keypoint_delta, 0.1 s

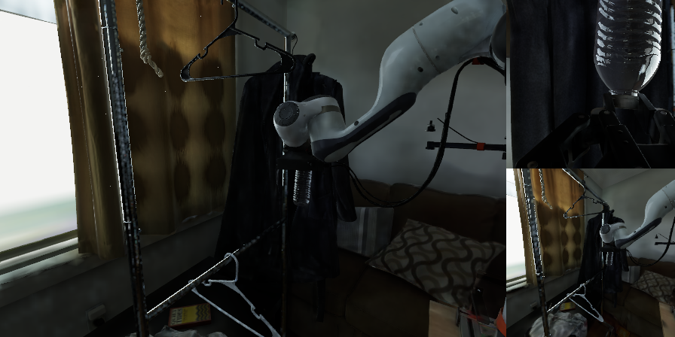R 198 130 931, 33 44 84, -93 1 36, 28. Camera 838, 0 19 98, 100 1 0

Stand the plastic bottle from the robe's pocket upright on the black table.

R502533482468496516520495495
